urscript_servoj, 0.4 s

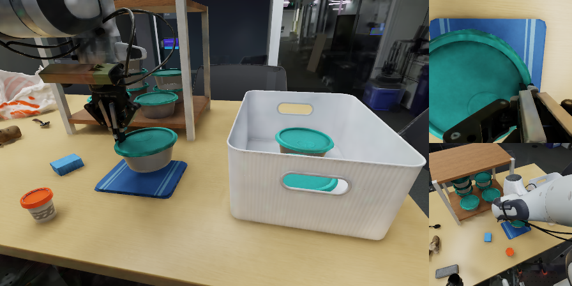R joints 28 -6 -7 -142 -2 137 -4, 436 167 105, 0 0 -100, -44 90 0, 6. Camera 174 -316 338, 71 54 -46, 59 -80 -2
servoj([0.4922, -0.0964, -0.1291, -2.4718, -0.0316, 2.3902, -0.0656])
rq_move(239)

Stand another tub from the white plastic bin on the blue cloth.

servoj([0.4948, -0.0382, -0.1315, -2.4700, -0.0222, 2.4439, -0.0735])
rq_move(255)
